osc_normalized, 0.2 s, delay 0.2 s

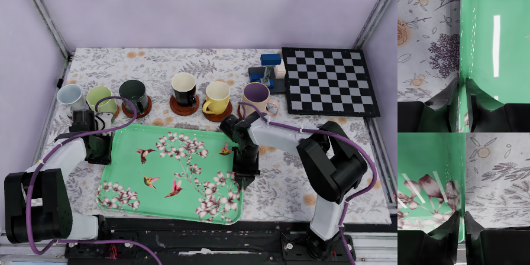R 183 -106 23, -11 0 -99, -12 -99 1, 8. L 263 328 29, 41 -5 -91, -10 -99 1, 8. Camera -176 4 948, 51 3 -86, 1 -100 -2

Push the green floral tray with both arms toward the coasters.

[0.041, 0.042, 0.001, -0.002, 0.006, 0.026, 1.00, -0.006, 0.051, 0.003, 0.005, -0.002, 0.024, 1.00]
